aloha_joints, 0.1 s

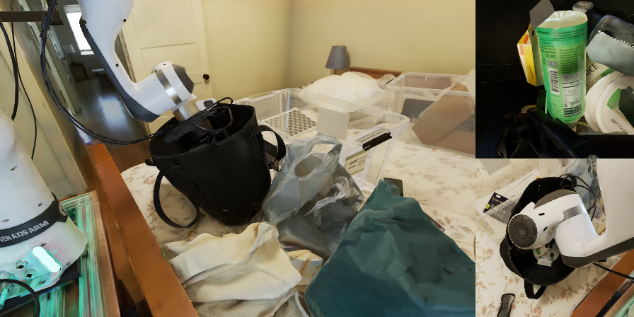R joints 20 14 -8 -142 -66 148 28, 484 27 148, 26 -48 -84, -61 58 -53, 75. Camera 195 -548 545, 45 74 -51, 84 -54 -4
[0.355, 0.243, -0.144, -2.479, -1.146, 2.575, 0.490, 0.85]

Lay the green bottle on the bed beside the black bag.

[0.351, 0.259, -0.144, -2.463, -1.148, 2.578, 0.488, 0.85]
